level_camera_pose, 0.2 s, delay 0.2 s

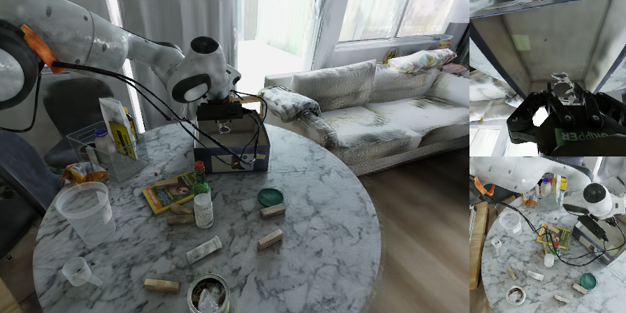R -39 408 822, 10 86 51, -100 8 5, 46. Camera 570, 0 58 82, 100 -1 0
R490602456510586551400508505046

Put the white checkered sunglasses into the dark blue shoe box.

R491604457511584553401508509006
